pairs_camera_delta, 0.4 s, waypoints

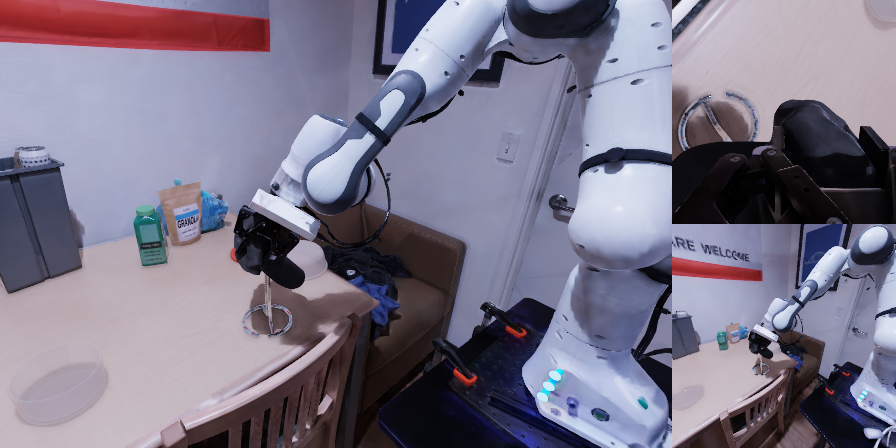R -185 70 789, -52 77 36, -85 -47 -22, 58. Camera 664, 6 -91 -42

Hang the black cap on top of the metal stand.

position x=+0 y=+13 z=+6 rotation rx=+0.4 ry=-0.1 rz=+0.9 grip=-38
